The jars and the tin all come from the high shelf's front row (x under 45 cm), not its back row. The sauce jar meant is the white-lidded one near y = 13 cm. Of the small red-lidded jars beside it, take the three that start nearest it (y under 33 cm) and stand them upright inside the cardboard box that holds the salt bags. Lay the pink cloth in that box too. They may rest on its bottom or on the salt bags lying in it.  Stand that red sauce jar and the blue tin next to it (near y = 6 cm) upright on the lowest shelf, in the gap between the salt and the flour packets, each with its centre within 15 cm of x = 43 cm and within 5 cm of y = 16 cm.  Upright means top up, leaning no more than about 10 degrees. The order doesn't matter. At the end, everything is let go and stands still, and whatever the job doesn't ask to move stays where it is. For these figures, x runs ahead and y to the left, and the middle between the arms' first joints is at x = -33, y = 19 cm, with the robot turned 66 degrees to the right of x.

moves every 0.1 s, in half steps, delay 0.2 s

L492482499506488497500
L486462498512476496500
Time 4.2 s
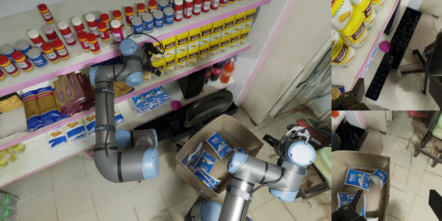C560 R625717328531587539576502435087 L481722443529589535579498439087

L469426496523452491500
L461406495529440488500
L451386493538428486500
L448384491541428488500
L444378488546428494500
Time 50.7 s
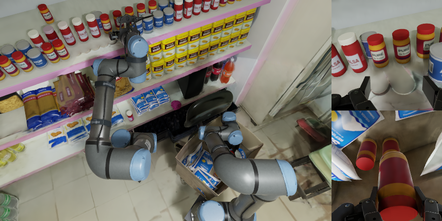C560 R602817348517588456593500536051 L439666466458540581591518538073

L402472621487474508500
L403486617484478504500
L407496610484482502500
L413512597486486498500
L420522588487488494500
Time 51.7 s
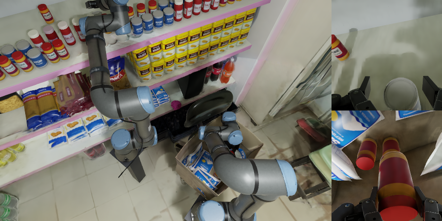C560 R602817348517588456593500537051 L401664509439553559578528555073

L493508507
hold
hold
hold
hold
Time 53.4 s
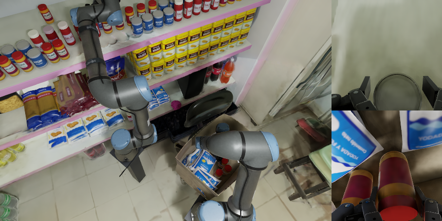C560 R602852348517588457593500537051 L398678512451575544582524552073

R500502498498500500510 L502510500495500495500
R500502498498500500506 L500508500
L500506500497500496460
L500504500497500496460
L500502502498500498460
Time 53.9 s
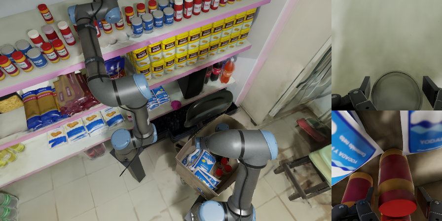C560 R602854348517588456593500537061 L398680512454579541583522551072

L500502502500500500460
L500502502500500500460
L500502500500500500460
hold
hold
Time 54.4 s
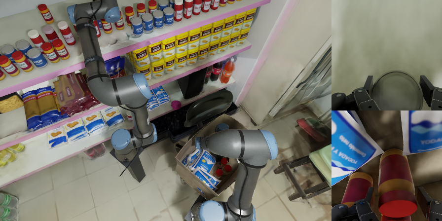C560 R602854348517588456593500537061 L398680512455580540584522551065

R500472500 L500492500503500504490
R500444500 L498484502507500509490
R500392500 L497458507519500522490
R502364500502502500500 L495438507529500530490
R506338497506506501500 L495412509536500539490
R509338493506510501500 L493398509539500545490
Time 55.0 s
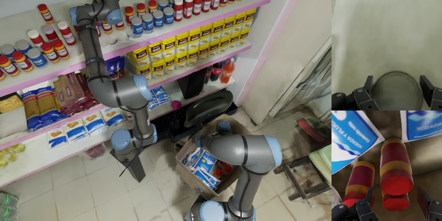C560 R602842348517588456593500537061 L398676513449573545582525552065

R517338479512518502515 L499386508541502547490
R524342472515524504515 L505384505541502545490
R535344459521532505514 L527404492533508532490
R538346456523536505500 L544424484523510523490
R540348452525540503500 L569460460507518509490
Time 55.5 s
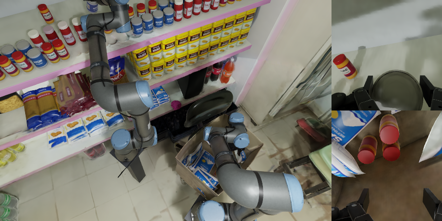C560 R605807343510591461597500525075 L398654515431537563573533560065

R540348454527540502500 L583474442500522502490
R540348452526538500500 L587494419495526495490
R542348452526538498500 L583500414495524495490
R542348452524538497500 L576508406493522495490
R542348452524538497500 L571512403491520493490
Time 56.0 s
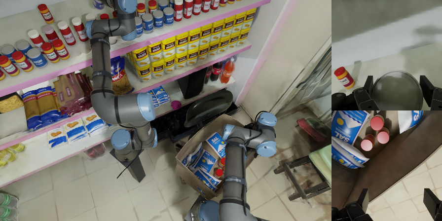C560 R614773333499597478600500496076 L413646504440530574579534550065

R540354452523536495500 L563528402484520490490
R538360454523536495500 L559540405478518485490
R529392466517528494500 L547568421465514479490
R522416473514522496500 L539586432456510474490
R510460486506510497500 L522600454450506473490
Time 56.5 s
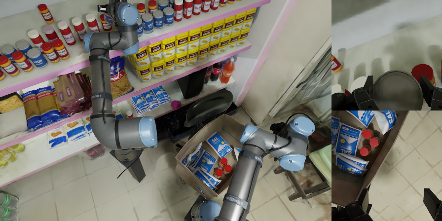C560 R623741322499600496595500468076 L428653483455544578589532533065

R505480493502506500500 L516600467450506473490
L506580487461502479490
L503562495471502484490
L500528500487500494490
L498512498493500497490
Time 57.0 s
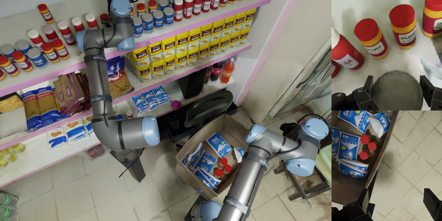C560 R625733320500600499592500461076 L433674475470576558595523519065

hold
hold
hold
hold
hold
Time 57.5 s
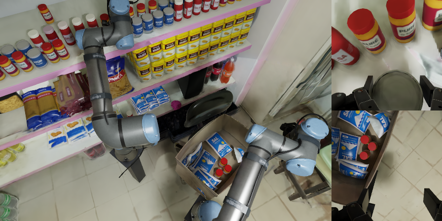C560 R625733320500600499592500461076 L433676475472579554596522518065

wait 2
L500506500
L500512500
L500518500498500498490
L502516500
L502512500
L502512500
L500504500498500500514
L500502500498500500513
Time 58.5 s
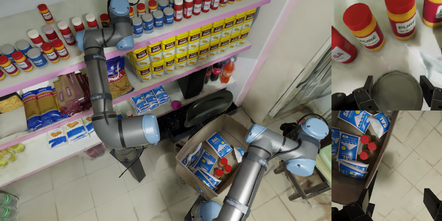C560 R625733320500600499592500461076 L433679475472580553596522518065

L500500500500500500513
L502500500500500500509
hold
hold
hold
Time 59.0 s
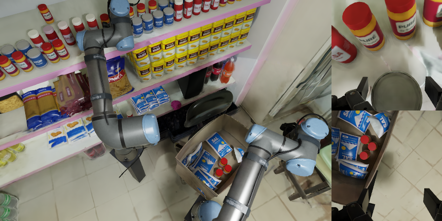C560 R625733320500600499592500461076 L433680475472580553596522518078

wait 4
L500502498506498501500
L500504498514496502500
L501506494531492504500
L501506494543490504500
L503508492555488504500
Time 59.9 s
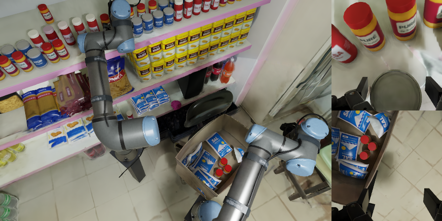C560 R625733320500600499592500461076 L433680475471577557596521520079

L501508494563488503500
L501510496565492501500
L499508496562494497500
L500506498550496497500
L498506498540496496500
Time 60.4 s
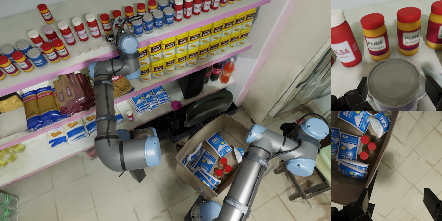C560 R625733320500600499592500461076 L433682474464545582593511535079

L498504500524498499500
L498502500514500498500
L500498500506500499460
L500500500502500500460
L500500500500500500460
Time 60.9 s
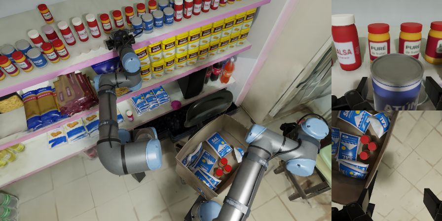C560 R625733320500600499592500461076 L433683474463525590592500538078

L500500500500500500460
L500500500500500500460
L500500500500500500460
hold
hold
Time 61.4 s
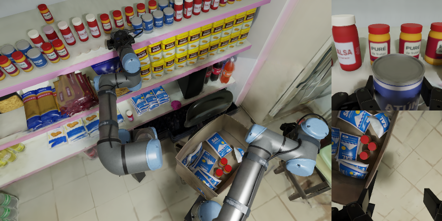C560 R625733320500600499592500461076 L433683473463524590592500538062

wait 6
L508492487
L518482473
L556480440500508500490
L587482415502512500490
L623506402502520500490
L636526406500520500490
L637572426500524500490
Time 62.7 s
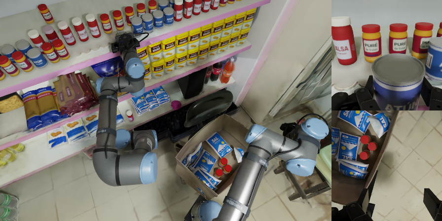C560 R625733320500600499592500461076 L444681463468524591594500533062

L627600444500524500490
L607638471500524500490
L596648482500524500490
L578662497502522500490
L575664501502520500490
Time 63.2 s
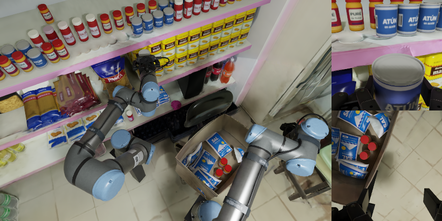C560 R625733320500600499592500461076 L472701449485525596599500516062

L566668509500520500490
L564670509500520500490
L556670510500522500490
L556670510500520500490
L550658509500520500490
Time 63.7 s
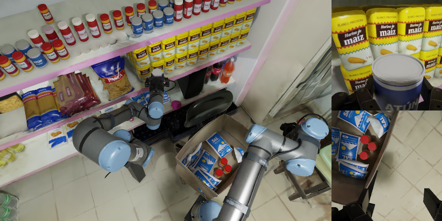C560 R625733320500600499592500461076 L488738450501524597600500499062

L546652508500518500490
L541642504500518500490
L539642503500516500490
L539646503500516500490
L539654503500518500490
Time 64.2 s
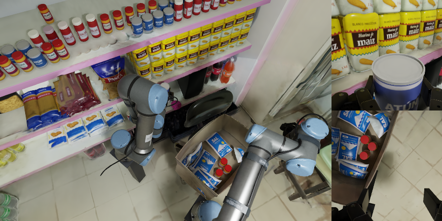C560 R625733320500600499592500461076 L498773452515524596599500484062

L541666502500520500490
L538672501500520500490
L536678501500518500490
L532678499500516500490
L526678500500512500490
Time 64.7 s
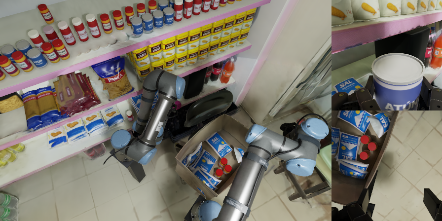C560 R625733320500600499592500461076 L507809452529524593595500470062

L521678503500510500490
L507678507500502500490
L497680508
L474676514500488500490
L456674518500482500490
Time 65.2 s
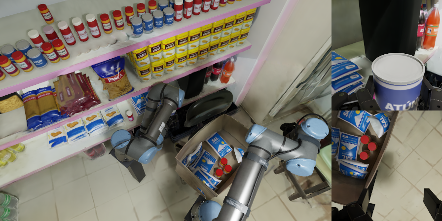C560 R625733320500600499592500461076 L512850453536525590593500463062

L419654528502470500490
L393640531504464499490
L357602530502456500490
L340580527502452500490
L321542521500452500490
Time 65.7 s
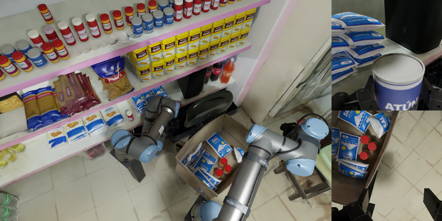C560 R625733320500600499592500461076 L497885459518523596598500481062

L319524518500454500490
L316504510498456500490
L319500507498456500490
L346500508500462500490
L372504510500466500490
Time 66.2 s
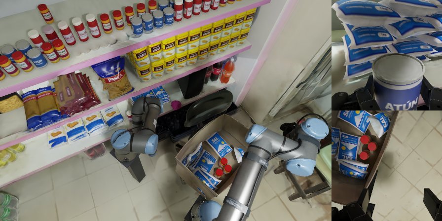C560 R625733320500600499592500461076 L457894463483524596598500517062

L418514508502478500490
L442520506500484500490
L474524504500494500490
L488524502
L498516500500498500514
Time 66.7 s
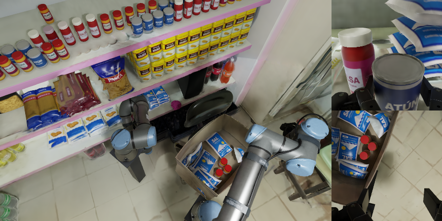C560 R625733320500600499592500461076 L435896465464524590593500537062

L500506500502498500513
L500498500502500500513
L498496502502500500508
hold
hold
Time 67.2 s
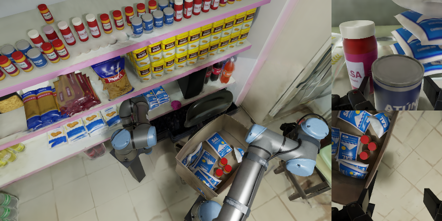C560 R625733320500600499592500461076 L434899465463524590593500538074

hold
hold
hold
hold
hold
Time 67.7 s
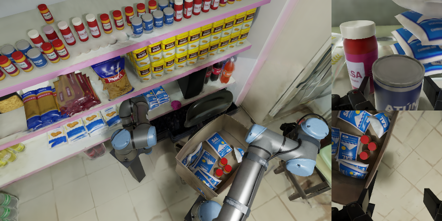C560 R625733320500600499592500461076 L434899465463524590592500538074

L502476500504504501500
L504450497509508505500
L512430496515510506500
L518428497517508506500
L553440501519514505500
L583452504519520507500
L624470503519528505500
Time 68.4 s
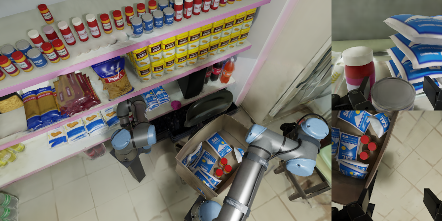C560 R625733320500600499592500461076 L436887464468515593594500533074

L639480500519532503500
L652504487502538516500
L650522477488540530500
L643540472470538547500
L640546474463536552500
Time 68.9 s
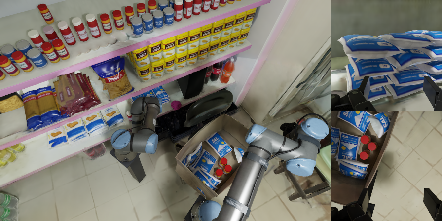C560 R625733320500600499592500461076 L464882464490504599599505510074

L626542488454532559471
L617536500452532559471
L600524522450532558473
L592520535449532554488
L583512557449532552500
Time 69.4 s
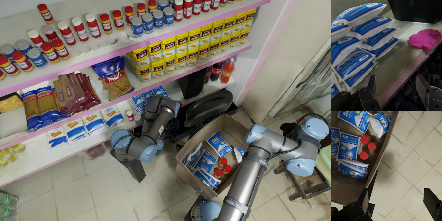C560 R625733320500600499592500461076 L493891461509536593587542475051

L578510568453532551500
L578506582457528551500
L581504585460526548500
L581502587464520544500
L579502586467520539500
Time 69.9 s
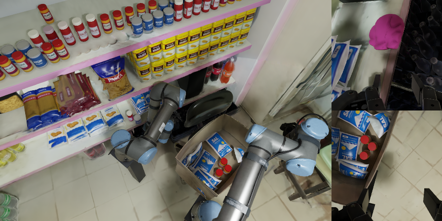C560 R625733320500600499592500461076 L512894474506571570556556438046

L564502568476514528500
L550500552483512521500
L523502523491504509500
L514498512497502505500
hold
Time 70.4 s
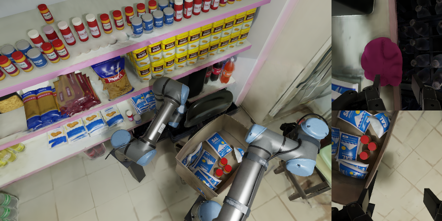C560 R625733320500600499592500461076 L526895490495584553534552421046

hold
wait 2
L498522514
L496544527
L493562535
L492560531
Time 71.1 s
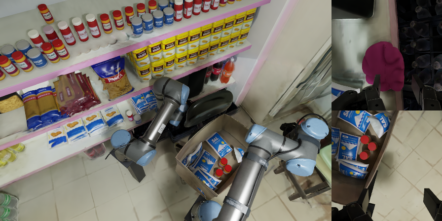C560 R625733320500600499592500461076 L527896492494585553533552421046

L493546523
L494536517
L497520505498500500460
L496512501498500500460
L497504496498500500460
